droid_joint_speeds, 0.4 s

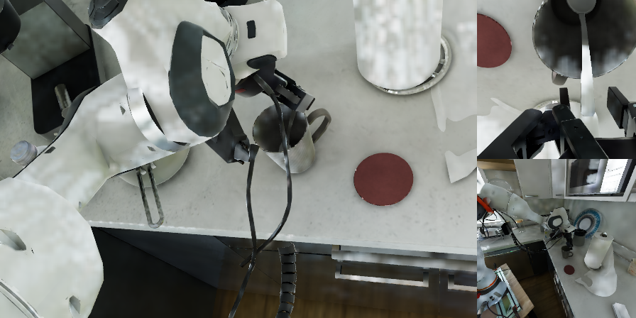R joints -6 12 -20 -109 -14 135 49, 589 -324 129, 12 -33 -94, 92 40 -2, 40. Camera 168 -322 701, 53 17 -83, -28 -89 -35

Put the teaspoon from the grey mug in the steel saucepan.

[0.00, 0.02, 0.00, -0.01, 0.00, 0.03, 0.01, 0.54]
